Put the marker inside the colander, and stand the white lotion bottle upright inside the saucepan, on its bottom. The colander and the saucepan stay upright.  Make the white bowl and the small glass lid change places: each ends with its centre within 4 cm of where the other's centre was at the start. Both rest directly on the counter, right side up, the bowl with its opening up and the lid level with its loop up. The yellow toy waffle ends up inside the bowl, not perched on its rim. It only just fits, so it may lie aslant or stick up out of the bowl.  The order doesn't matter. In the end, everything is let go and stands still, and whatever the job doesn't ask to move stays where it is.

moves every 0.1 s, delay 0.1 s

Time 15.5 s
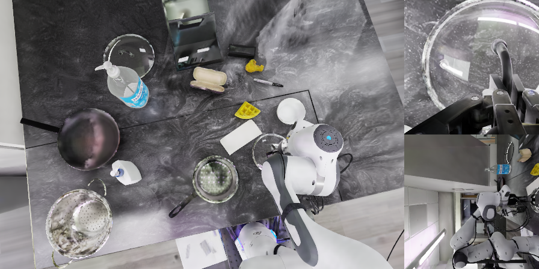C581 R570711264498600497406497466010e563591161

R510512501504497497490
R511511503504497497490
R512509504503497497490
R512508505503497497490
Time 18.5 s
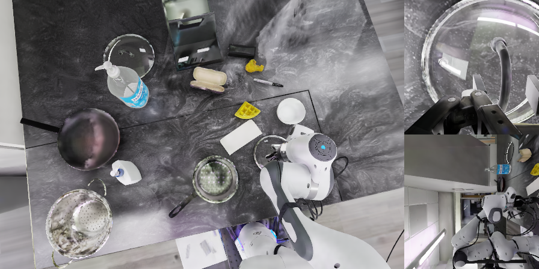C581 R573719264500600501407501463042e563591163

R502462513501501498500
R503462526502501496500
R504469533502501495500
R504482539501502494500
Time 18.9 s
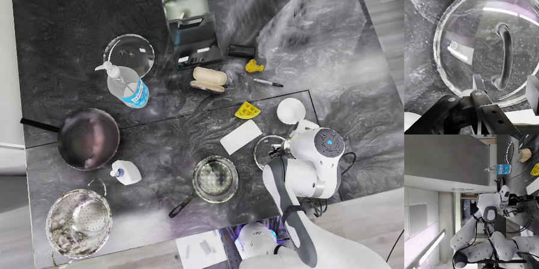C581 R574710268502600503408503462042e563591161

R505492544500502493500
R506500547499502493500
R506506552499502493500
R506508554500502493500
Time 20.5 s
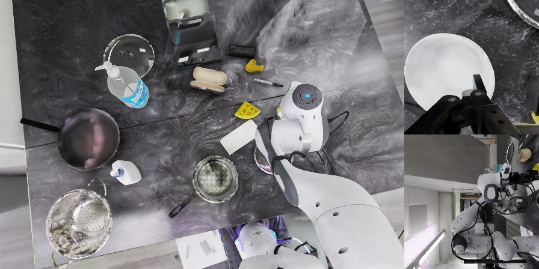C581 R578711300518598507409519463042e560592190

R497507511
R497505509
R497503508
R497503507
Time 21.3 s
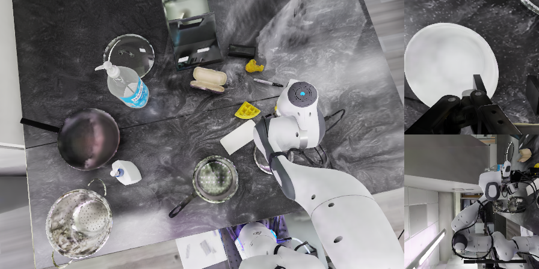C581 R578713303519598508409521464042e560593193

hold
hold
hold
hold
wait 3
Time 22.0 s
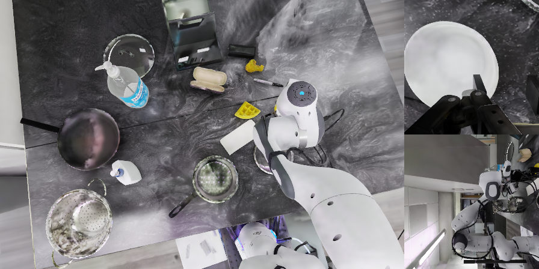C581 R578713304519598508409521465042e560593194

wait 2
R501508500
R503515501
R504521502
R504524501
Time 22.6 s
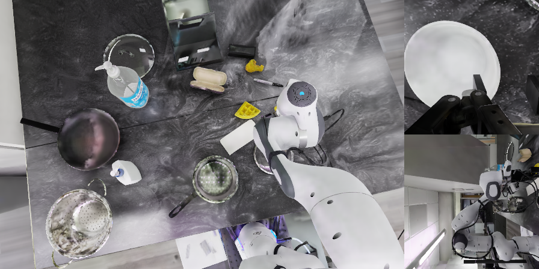C581 R578714304519598508409521465042e560593195

R503522500
R503518500
R502515499
R502513499
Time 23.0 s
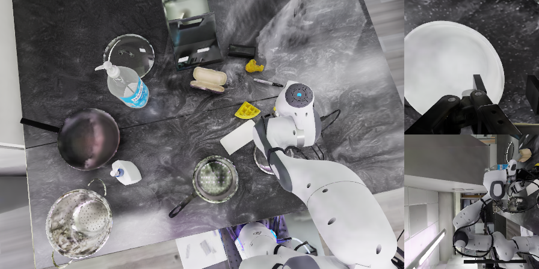C581 R579720305519598508409521464042e560595199

R503512499
R503512499
R503510498
R502507498
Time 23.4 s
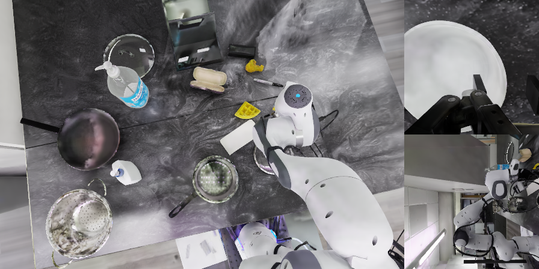C581 R580723305519598508409521464042e560595201

R501505498
R501503498
R501502498
R501502498
R501502497
R501502497
R501502498
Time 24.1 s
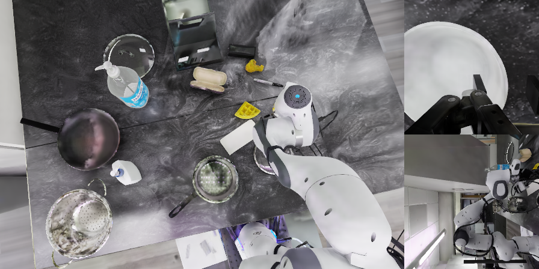C581 R580724305519598508409521464042e560596201

hold
hold
hold
hold
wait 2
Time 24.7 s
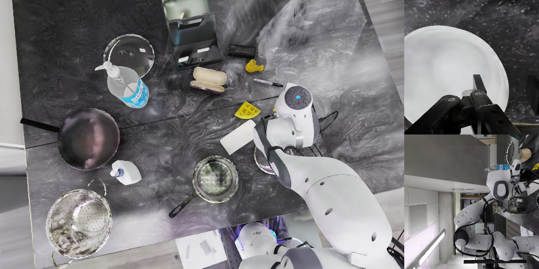C581 R580724305519598508409521465042e560596201

hold
hold
hold
R500499500500500500460
R500499500500500500460
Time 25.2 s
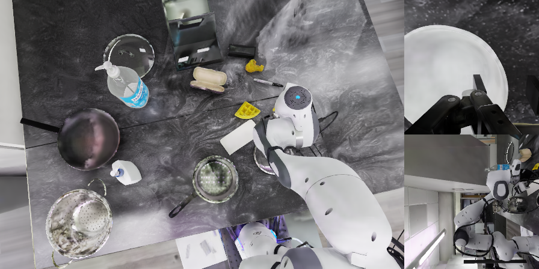C581 R580724305519598508409521465040e560596201

R500499500500500500461
R500499500500500500472
R500499500500500500482
R500499500500500500492
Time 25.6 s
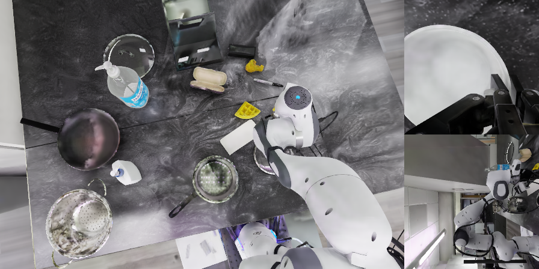C581 R580724305519598508409521465007e560596201

R500500499499500500494
R500500499499500500494
R500500499499500500494
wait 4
R500476499
R500452499
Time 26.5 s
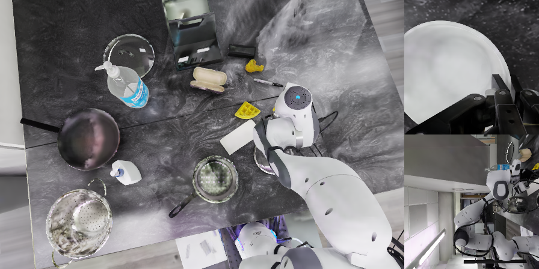C581 R580724305519598508409521465006e560595201

R499452501
R498460502
R498475500
R498489499
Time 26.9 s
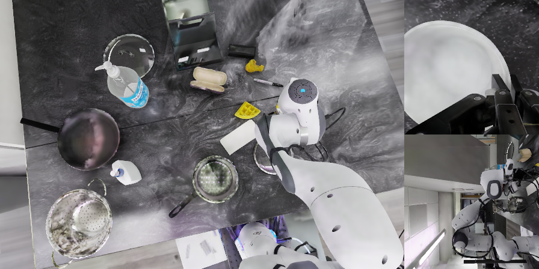C581 R581714305521598507409522466006e560594196

R498495500
R497497500
R497496500
R498496501
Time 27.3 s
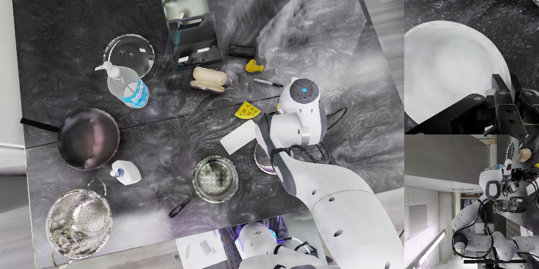C581 R580713305520598507409521465006e560593195

R499496501
R499497500
R500498500
hold
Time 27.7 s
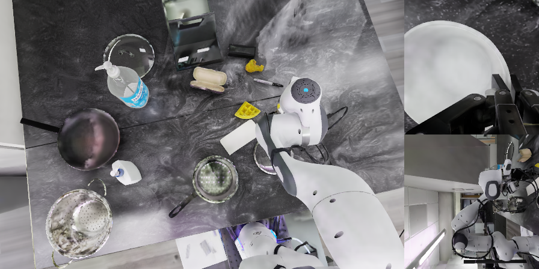C581 R580712305519598507409521464006e560593195

hold
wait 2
R488490498
R476480496
R463478495
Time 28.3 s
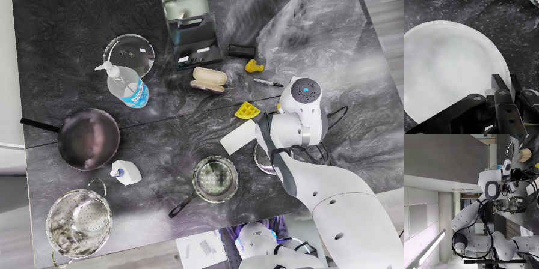C581 R579711304519598507409520464006e560593194

R454479494
R453485494
R453493492
R454498491
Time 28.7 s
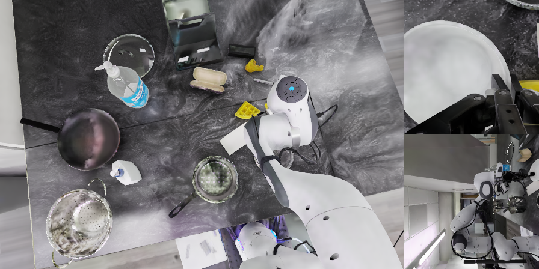C581 R566705303519598507410520462006e558592190

R456501491
R455502491
R455502492501503499494
R456501493501503499494
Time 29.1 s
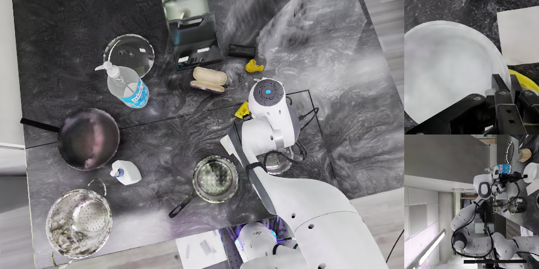C581 R552705301519598507410520462006e556592188

R455501494501503499494
R455501496
R457501498
R456501502
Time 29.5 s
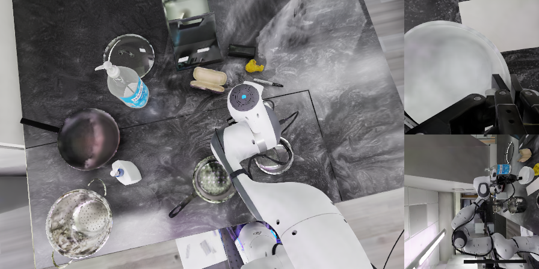C581 R538705298519598507410520462006e554592188

R454501505
R454502509
R452504512
R451506514
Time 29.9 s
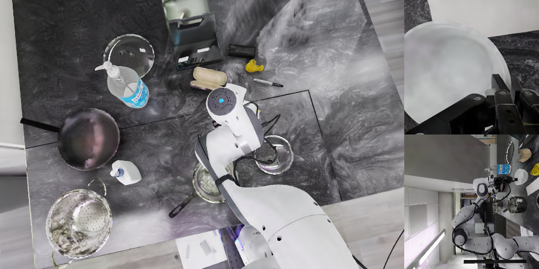C581 R525704297519598508410521462006e552592189

R453507515
R452507518
R451507519500503500494
R453507520500503500494
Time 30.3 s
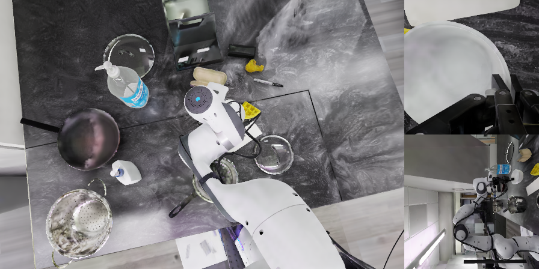C581 R511705298519598508410520462006e548594193

R452508521500503499494
R452508523500503499494
R453508523500503499494
R452511524500503499494
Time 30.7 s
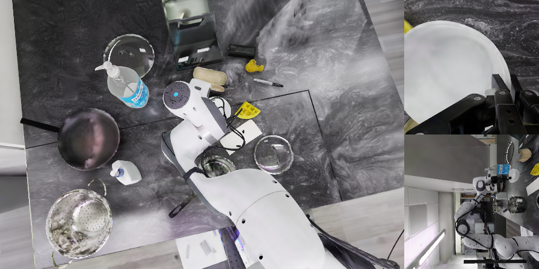C581 R498705301518598508410520462006e544596200

R452514525500503498494
R454516525500503498494
R456522525500503498494
R459527525501503498494
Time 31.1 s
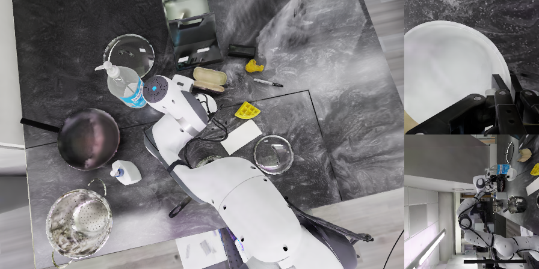C581 R484706305517598508410519462006e538601207

R463530524501503497494
R474526520501503497494
R482527517501503497494
R490527515502503497494
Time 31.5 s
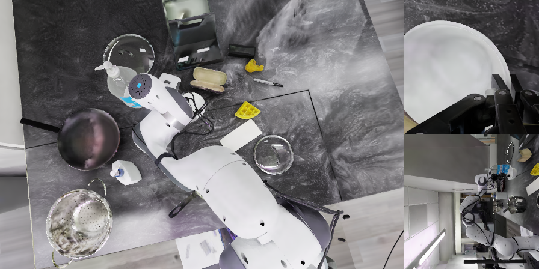C581 R474712308517598507410518462006e532606214

R495526513502503497494
R496525511502503498494
R495523511503502498494
R494520511503502499494
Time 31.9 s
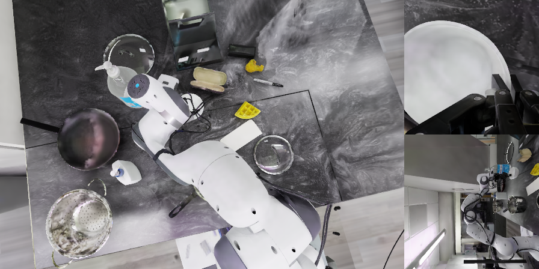C581 R473717309518598505409519462006e530609217

R494519511503502499494
R494519511504502499494
R494519512504502499494
R494519511504502499494
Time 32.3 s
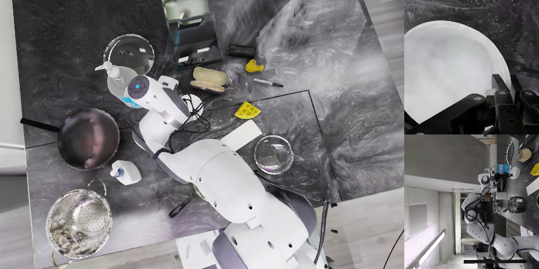C581 R472720309519598505410519462006e530611218

R495516511503502499494
R496513511503502499494
R497511511504502500494
R497510511504502500494
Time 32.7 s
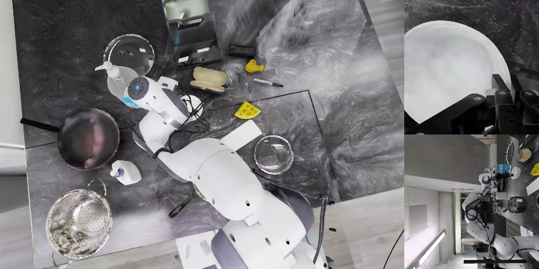C581 R472722309519598505409519462006e529612219

R497510510504502499494
R498510508503502499494
R498508506
R498504504
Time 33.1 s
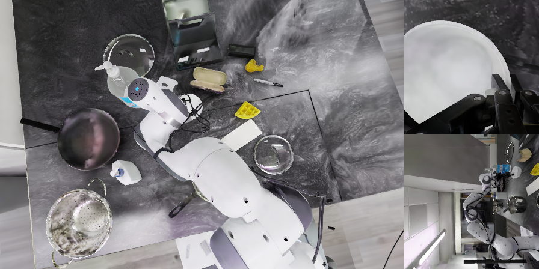C581 R471724311519598508409521464006e529612220

R499501502
hold
hold
hold
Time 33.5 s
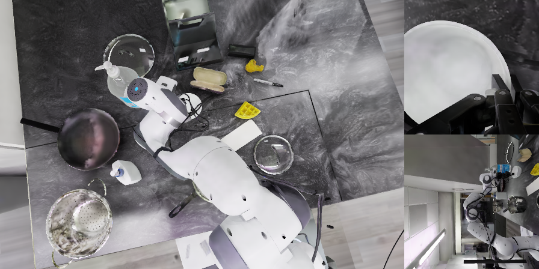C581 R471724312520598508409521465006e528613220

hold
R500500499499499500536
R500500499499499500536
R500500499499499500534
R500500499499499500524
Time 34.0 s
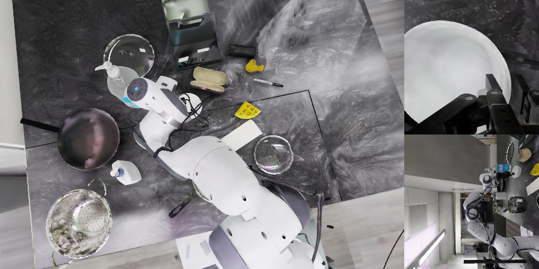C581 R471724312520598508409521465023e528613220

R500500499499499500515
R500500499499499500505
hold
hold
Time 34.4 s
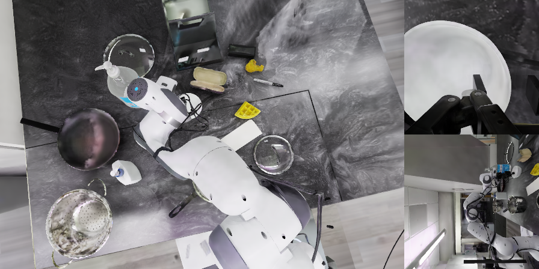C581 R471724312520598508409521465042e528613221

R501483499499500500540
R502467499499500500540
R516463497499497501540
R530464494498494502535
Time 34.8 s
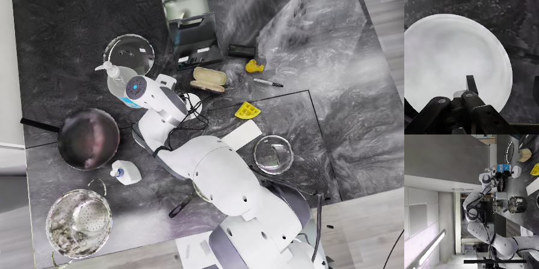C581 R471721314520598509409522464060e529613220

R542470490497492503525
R552481487496491504516
R555489484496491504506
R554494483497490505500
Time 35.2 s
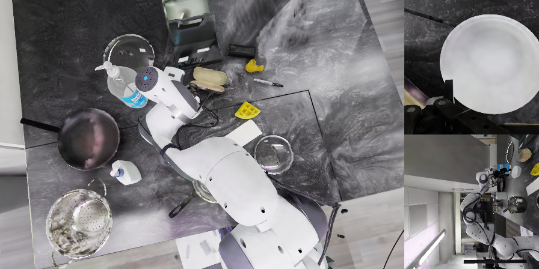C581 R481713316518598509413520456090e534608217

R553497483497489506500
R551498483498489506500
R551498483498489506500
R551498483498489506500
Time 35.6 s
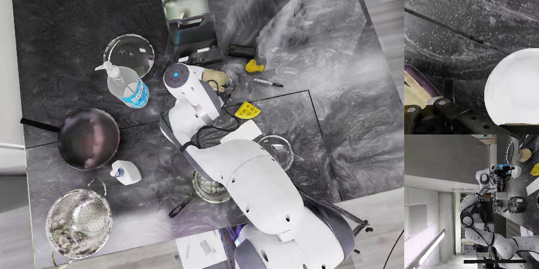C581 R496713316513599507418515446090e541603213

R550498484498489505500
R550497485498489505500
R550497486498490505500
R550498486499490505500
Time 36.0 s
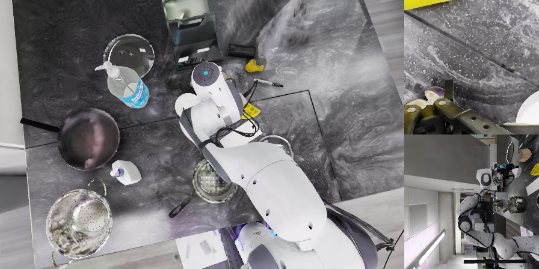C581 R511713315509599505424510436090e547600210

R550498487499490505500
R549500487499490505500
R548501488499490505500
R544501488499490505500
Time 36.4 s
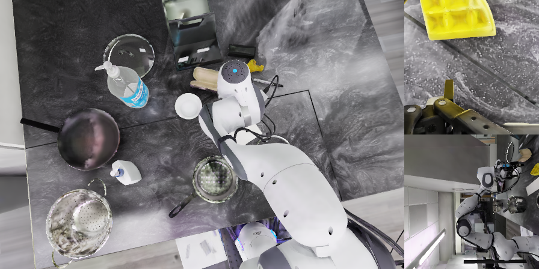C581 R526714314506600503432506427090e551598207

R533500489499493504500
R526503490500494504500
R520505490500495503500
R517507490500496503500
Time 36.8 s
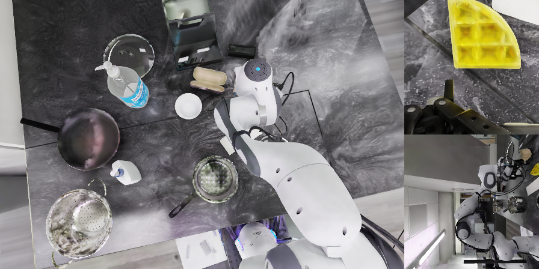C581 R538716313503600501438502421090e554598207

R515507492501497503500
R513506493501498503500
R511505494
R510505495
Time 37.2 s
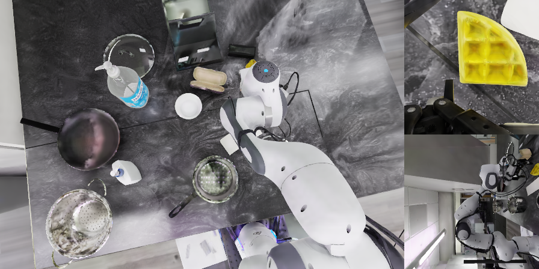C581 R542718312502600500442501419090e555598207

R509505495501499502500
R509506495
R508506496
R505505496
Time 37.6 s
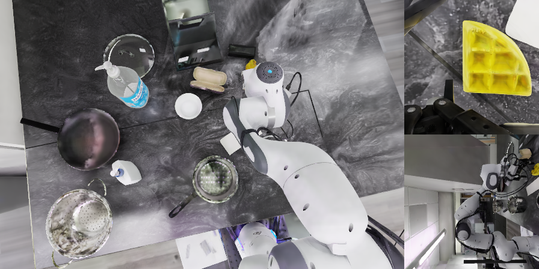C581 R545719312502600499443501418090e556598207

R503503497
R501502497
R501501497
R501501497
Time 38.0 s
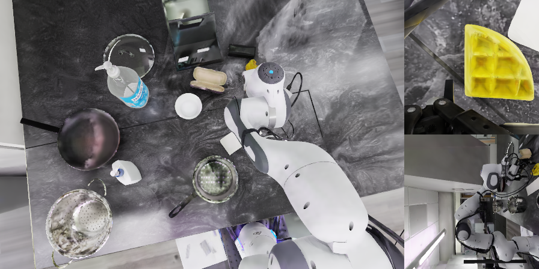C581 R545719312502600499443500418090e556598207

R502501496
R502500496
R501498497
R500497497
